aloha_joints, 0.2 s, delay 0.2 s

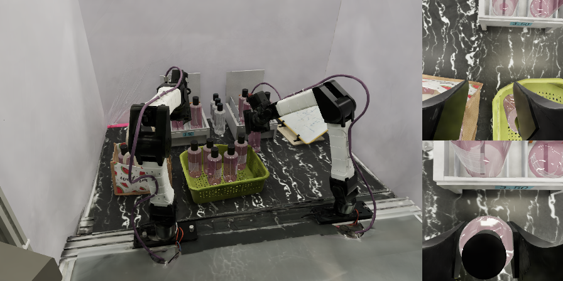R joints 30 108 73 -7 24 19, 448 -110 96, 79 -1 -61, 0 -100 3, 51. L joints -16 80 72 -36 -16 -13, 368 241 220, 76 7 -65, 9 -100 -1, 56. Camera -653 264 776, 83 -14 -54, -16 -99 0
[-0.273, 1.388, 1.257, -0.623, -0.276, -0.224, 0.62, 0.530, 1.883, 1.268, -0.123, 0.421, 0.330, 0.57]

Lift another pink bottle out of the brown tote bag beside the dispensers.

[-0.193, 1.245, 1.249, -0.891, -0.202, -0.217, 0.56, 0.542, 1.833, 1.443, -0.328, 0.427, 0.323, 0.11]
